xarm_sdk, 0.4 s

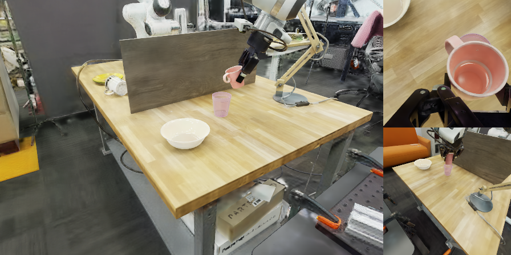R 617 -81 160, 29 35 -89, 80 -60 2, 56. Camera 13 547 421, 72 -50 -48, -58 -82 -2
arm.set_servo_cartesian([617.3, -81.1, 160.0, 178.7, -27.0, 53.9])
arm.set_gripper_position(538)

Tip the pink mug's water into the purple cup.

arm.set_servo_cartesian([650.7, -84.8, 152.0, 179.4, -5.8, 63.1])
arm.set_gripper_position(156)
